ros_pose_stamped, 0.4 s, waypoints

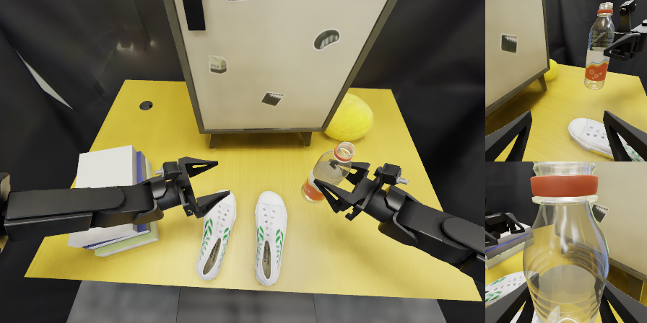R 427 -161 234, 65 76 -9, 76 -65 -1, 59. L 427 75 208, 37 -93 -7, -93 -37 1, 77. Base. Camera 217 25 651, 50 -1 -87, 0 -100 1
right_pose: {position: {x: 0.4268, y: -0.1607, z: 0.2343}, orientation: {x: -0.674, y: -0.305, z: -0.610, w: 0.285}}
right_gripper: {position: 0.0593}
left_pose: {position: {x: 0.4266, y: 0.0750, z: 0.2077}, orientation: {x: 0.608, y: -0.405, z: 0.564, w: 0.385}}
left_gripper: {position: 0.0773}
base: {forward: 0.0000, left: 0.0000, turn_left: 0.000}

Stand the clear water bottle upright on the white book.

right_pose: {position: {x: 0.4453, y: -0.0671, z: 0.2572}, orientation: {x: -0.591, y: -0.441, z: -0.542, w: 0.404}}
right_gripper: {position: 0.0558}
left_pose: {position: {x: 0.4264, y: 0.0750, z: 0.2075}, orientation: {x: 0.608, y: -0.405, z: 0.564, w: 0.385}}
left_gripper: {position: 0.0767}
